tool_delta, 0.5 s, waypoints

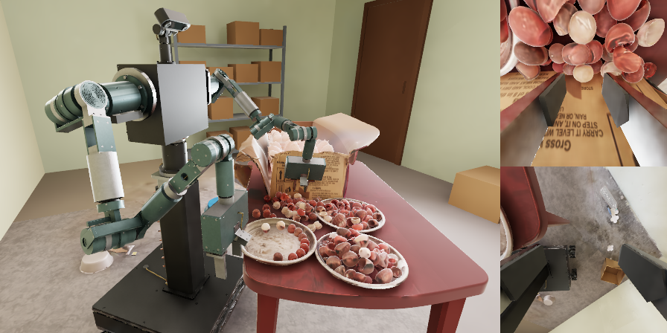R -49 440 547, 2 100 -5, -35 -4 -93, 80. L 212 494 1085, -5 93 35, -100 -6 4, 39. Camera 578, 0 34 94, 100 0 0

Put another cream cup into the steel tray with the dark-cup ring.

R500500500500500500500 L497500547500500500499
